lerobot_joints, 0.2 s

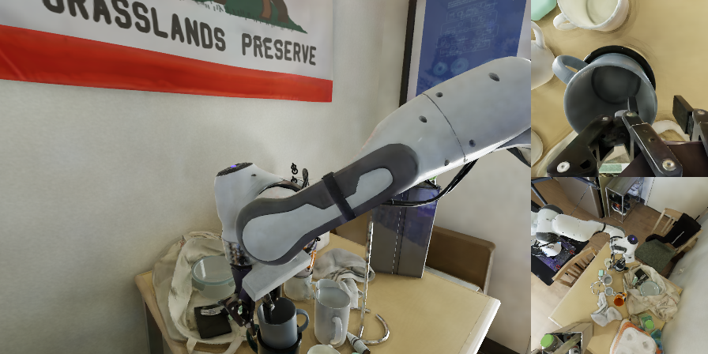R joints 17 44 11 -79 -16 116 32, 644 281 141, -5 -14 -99, -1 99 -14, 41. Camera 263 565 562, 77 -60 -21, -61 -79 1
{"j1.pos": 17.5, "j2.pos": 44.4, "j3.pos": 10.9, "j4.pos": -79.2, "j5.pos": -15.9, "j6.pos": 115.8, "j7.pos": 32.1, "grip.pos": 47}

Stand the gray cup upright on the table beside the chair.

{"j1.pos": 17.1, "j2.pos": 43.8, "j3.pos": 10.8, "j4.pos": -81.6, "j5.pos": -15.9, "j6.pos": 117.7, "j7.pos": 32.4, "grip.pos": 47}
